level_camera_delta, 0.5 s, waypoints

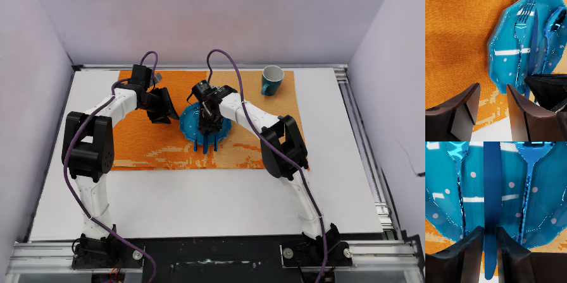R -15 924 590, -14 93 34, 99 16 -2, 14. L -135 888 623, 45 81 38, 86 -51 7, 33. Camera 964, 1 86 51, 100 -1 0

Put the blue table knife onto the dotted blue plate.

R493495510507502505486 L500500500500500500499
